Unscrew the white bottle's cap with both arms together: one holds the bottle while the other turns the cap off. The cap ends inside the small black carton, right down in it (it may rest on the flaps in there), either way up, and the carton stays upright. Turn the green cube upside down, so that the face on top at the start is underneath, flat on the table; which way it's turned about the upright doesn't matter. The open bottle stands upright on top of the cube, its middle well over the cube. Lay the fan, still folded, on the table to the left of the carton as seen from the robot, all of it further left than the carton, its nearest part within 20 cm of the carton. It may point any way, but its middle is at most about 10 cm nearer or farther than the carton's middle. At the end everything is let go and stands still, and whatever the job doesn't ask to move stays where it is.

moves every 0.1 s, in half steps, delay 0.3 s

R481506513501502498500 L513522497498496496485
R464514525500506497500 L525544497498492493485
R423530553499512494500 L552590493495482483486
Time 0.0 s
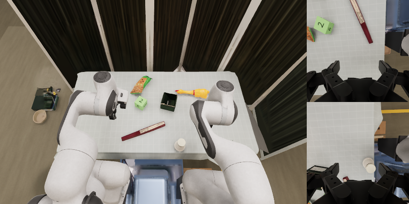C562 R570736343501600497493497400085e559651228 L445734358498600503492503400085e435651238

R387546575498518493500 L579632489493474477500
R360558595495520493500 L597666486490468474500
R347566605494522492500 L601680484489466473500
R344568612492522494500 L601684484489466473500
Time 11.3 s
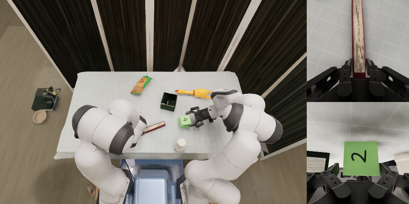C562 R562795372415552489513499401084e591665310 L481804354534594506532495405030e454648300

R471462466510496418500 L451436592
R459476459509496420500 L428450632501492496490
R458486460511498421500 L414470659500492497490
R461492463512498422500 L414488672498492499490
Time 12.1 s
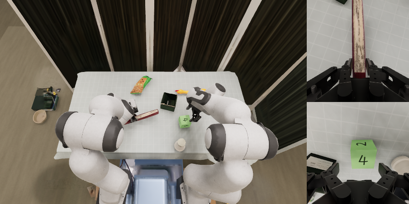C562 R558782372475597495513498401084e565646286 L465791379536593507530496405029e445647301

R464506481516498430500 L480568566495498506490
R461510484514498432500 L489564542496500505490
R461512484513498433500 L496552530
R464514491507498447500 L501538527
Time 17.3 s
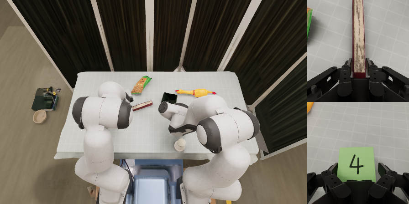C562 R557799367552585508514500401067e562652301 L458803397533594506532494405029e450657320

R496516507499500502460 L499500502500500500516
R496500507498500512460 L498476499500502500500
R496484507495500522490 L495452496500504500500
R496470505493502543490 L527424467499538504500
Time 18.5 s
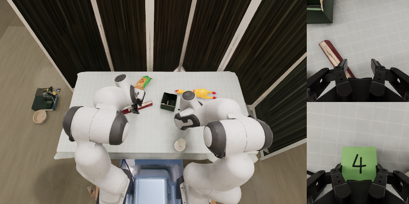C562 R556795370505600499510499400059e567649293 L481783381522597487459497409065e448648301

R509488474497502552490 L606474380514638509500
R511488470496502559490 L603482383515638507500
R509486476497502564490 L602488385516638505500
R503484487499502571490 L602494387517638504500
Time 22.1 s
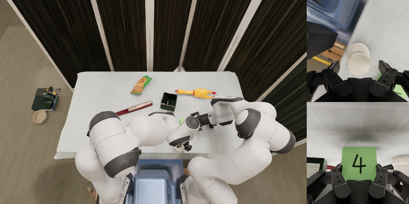C562 R559800364414552496504499400059e603666304 L544786327500600500457500590085e464648289

L500496497501500498460
L500496497501500498460
L498496499501502498460
L498496499501502498460
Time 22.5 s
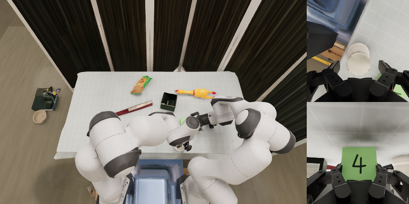C562 R559800364414552496504499400059e603666304 L544786327500600500457500590068e464648289

L497496500500500500460
L498496499500500500460
L498496499500500500460
L498470499
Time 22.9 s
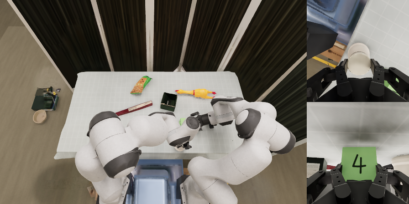C562 R559800364414551496504499400059e603666304 L544786327500600500457500590048e463648288

L498442499
L498396499
L500360500
L503356497
L502368494
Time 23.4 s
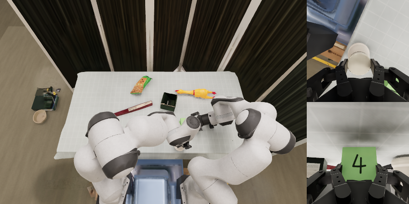C562 R559800364414551496504499400059e603666303 L543781327499600500457499590048e460647286

L502416488497502495490
L503460487494502495490
L505492484493502496490
L505508484490502497490
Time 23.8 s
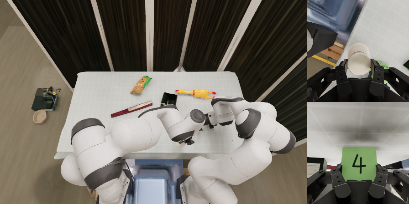C562 R559800364414551496504499400059e603666303 L543761329499600504456496590048e451644280

L505510484488502498490
L507508485490502497490
L506506489491502498490
L505506494
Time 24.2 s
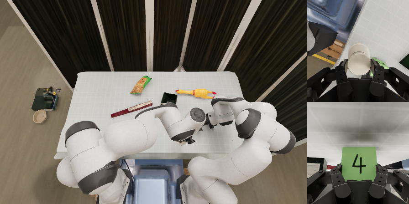C562 R559800364414551496504499400059e603666303 L543759328500600503456497590048e448643278

L504504498
L504502501
L503500503
L503498503
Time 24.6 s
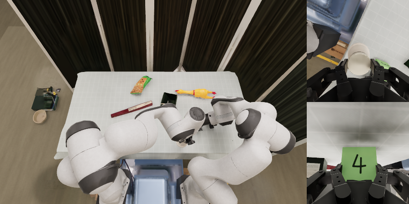C562 R559800364414551496504499400059e603666303 L543760326500600500457500590048e449643278

L505496504
L505496504
L503496503
hold
hold
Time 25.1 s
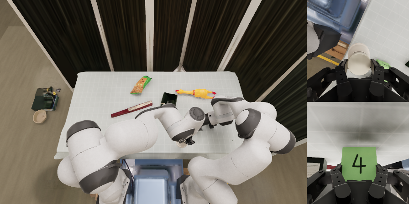C562 R559800364414551496504499400059e603666303 L543760326500600500457501590048e449643278

hold
hold
R500500497501500498525 L507502523
R500500497501500498525 L513504544502498501490
R501500498501500498525 L528506592502496501490
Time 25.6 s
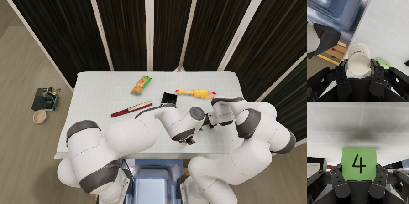C562 R559800364414551496504499400059e603666303 L544760327501600500457501590048e449643279

R500500497501500498519 L540510631502494501490
R520486498500500500507 L547512657500494503490
R540472499 L552516667502496504490
R555426499499502517500 L547520644502498507490
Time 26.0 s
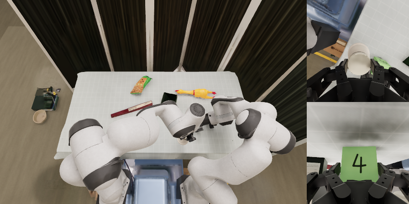C562 R559800364414551496504500400084e603666303 L546759335502600499455502589048e453645283

R564384498498502534500 L542522619503498505490
R558378498497500539500 L529528578505500507490
R550392502498500537500 L519532549505502507490
R532436505495500525500 L508528525505502507490
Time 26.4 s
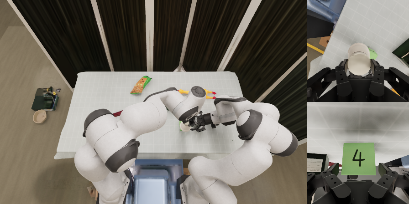C562 R563792363411546498503500400084e603664300 L553762357503600498452504588048e463649293

R513472506494498513500 L501522514506504505490
R502494507495498506500 L497514510509504505490
R499500507493496505500 L496508512509504505490
R499502507495498503500 L497502513510504503490
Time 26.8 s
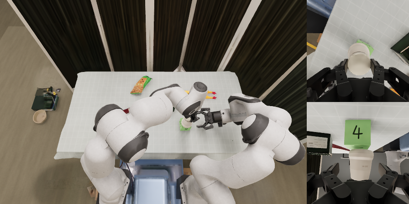C562 R569778363405532500501502400084e605662295 L556767362502600496451504587048e469652299

R501502508495498503500 L498500512509502502490
R502504510495498503500 L498500512509502502490
R502504510 L498500512509502502490
R505506507 L498500512509502502490
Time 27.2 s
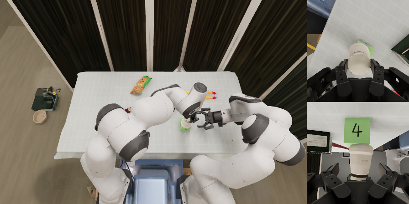C562 R569778363405532499501501400084e605662295 L555769362501600496451504587048e469653300

R503508503 L500500510509502502490
R504506498 L499500507507500501490
R503504497
hold
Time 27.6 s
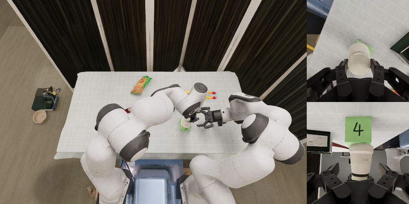C562 R569778364405531498502500400084e606663296 L555768363501600498453502588048e469653300

L498500496
R500496500 L498500496
R500496500 L497500497
L497500497
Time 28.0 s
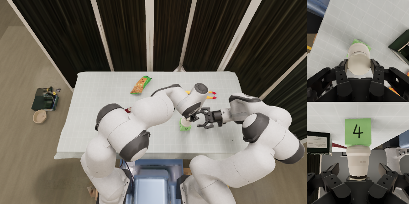C562 R569779364405530498502499400084e607664296 L556768364500600500453500588048e470653300

L496498499
L497498497
L497498497
R498498499 L497498497
R478504498 L497498497
R460508498 L497496497
R432518498 L497496497
R406530498 L498496499
R406532498
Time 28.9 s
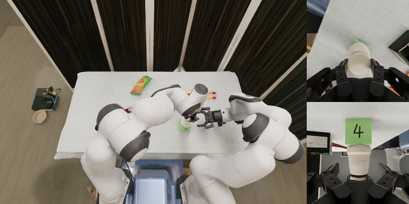C562 R568778364405530497503499400084e606664297 L555769364500600500452500588048e470653300

R416530499501506498500
R446520500503508500500
R472514503504508501500
R491508505504510501500
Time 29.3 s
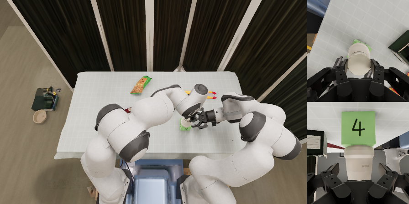C562 R556782363405531493506498400084e604664299 L555769363500600500452500588048e469653300

R496506505504510501500
R496506505505510504460
R496506505505510504460
R497506503503508503460
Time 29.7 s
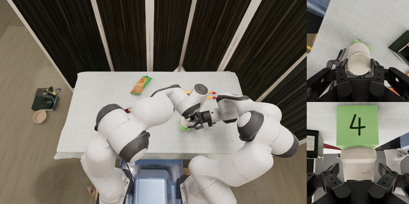C562 R553783363405532493507498400084e603664300 L555768363501600500452500588048e469653299

R499504502502506501460
R500504500503504500460 L504498498
R500504500503502500460 L504498498
R502502501503502500460 L504498498498474499490
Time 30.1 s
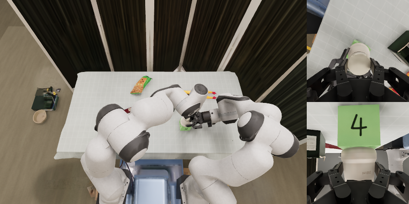C562 R553783364405530496504498400065e603664300 L555769364500600501453500588048e469653299

L504498498498448499490
L506496499498406499490
L506496499498376499490
L506496499498360499490
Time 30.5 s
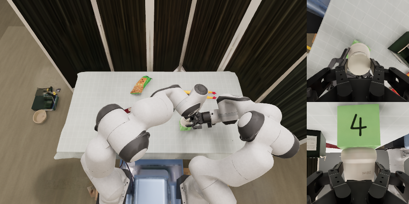C562 R553783364405530497502499400065e604664299 L555769363500600501445499584048e469653299

L506496499498352499490
L506496499498350496490
L506496499497348495490
L506496499497348495490
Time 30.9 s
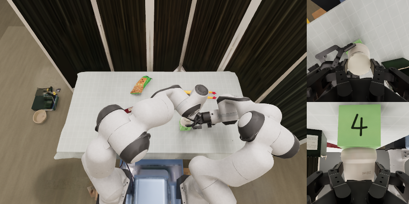C562 R553783364405530498502501400065e604664299 L555769363499600502405498531048e470653298

L506496499497348495490
L503500500495348496490
L503502500495348496490
L503504500495348496490
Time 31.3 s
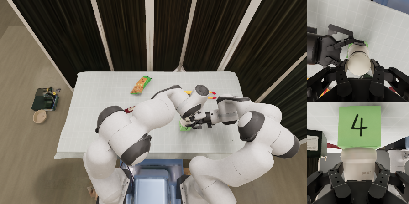C562 R553784364405531499502501400065e604664299 L555768363499600503412500453048e471653297

L503504500495348496490
L503504500495348496490
L503504500495348496490
L503504500495348496490
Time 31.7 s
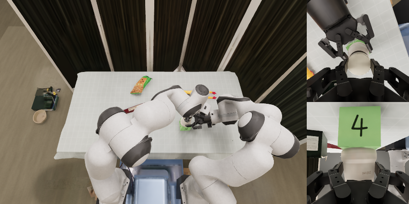C562 R553784364405531499502501400065e604664299 L555767363499600503472502404048e471652295

L501504498494348498490
L503502497494356498490e505504504
L503502497494366498490e505504504
L503490497494400498490
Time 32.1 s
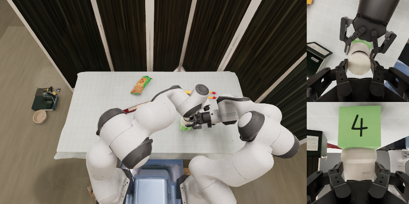C562 R553784364405531499502500400065e604664299 L555767364499600503550503413048e472652294

L501476496493432499490
L501464496493452499490
L500458497493460499490
L498470496493474499490
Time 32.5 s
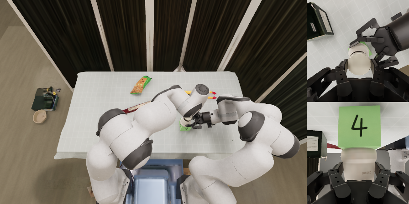C562 R553783364405531498502500400065e604664299 L556765364499600503590502455048e471652294

L497486497494486501490
L498500496494494501490
L498508496493496502490
L499510494493498502490
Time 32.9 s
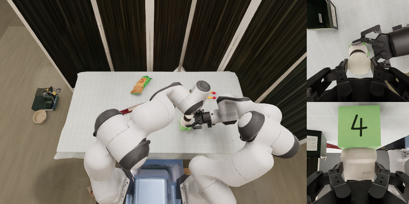C562 R553783364405530498502500400065e604664299 L556759364500600502595500470048e470651293

L499510494493498502490
L503508497
L503508500
L506506502
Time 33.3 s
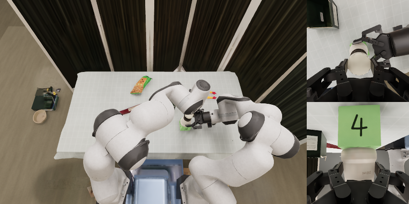C562 R553783364405530498502500400065e604664299 L555759363500600501596501471048e469651293

L505506504
L505504504
L503502503
hold
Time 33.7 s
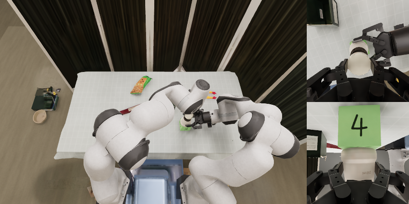C562 R553783364405530498502500400065e604664299 L555760363500600499596500473048e469651293

hold
hold
hold
hold
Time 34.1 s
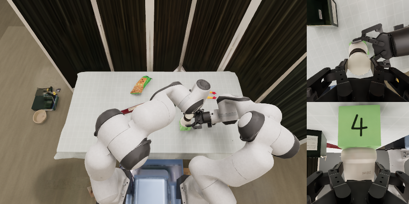C562 R553783364405530498502500400065e604664299 L556760363499600499596500472048e470651293

hold
R500500500500500500519 L488496518500490500490
R500500500500500500519 L477492538500480500490
R500500500500500500519 L453488580500458500490
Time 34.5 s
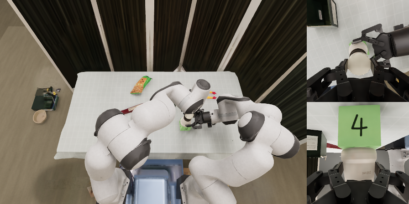C562 R553783364405530498502500400065e604664299 L556760364499600499596500471048e470651294

R500500500500500500513 L436486613502438501490
R517496501 L425502640502424501490
R534490499 L420518652502418501490
R561480501 L424550650502418501490
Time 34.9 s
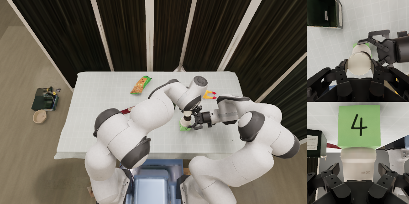C562 R553783364405530498502500400084e604664299 L550758372500600499599500486048e470652296

R584472501 L428576645500420503490
R601460503 L441602630500428503490
R607450505 L453618621502436501490
R591454505 L475614588503454503490
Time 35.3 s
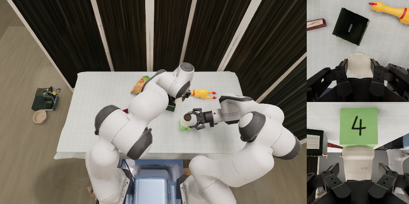C562 R559780364405530497503500400084e604663297 L536761393501600498597500525048e473656302

R570460506 L490604556504472501490
R537478505 L503568531504484501490
R513494503 L510534516506490499490
L512508510504492498490
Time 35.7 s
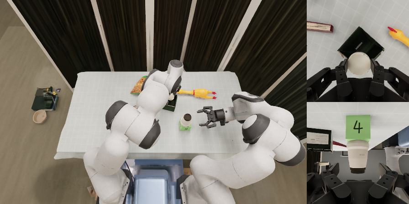C562 R575773364405530498502500400084e606662294 L529777407500600497588502548048e479663311

R494506501 L511496509505492497490
R494506501 L508496506504492498490
R494506501 L505500504503492497490
R494506501 L502502501501494498490
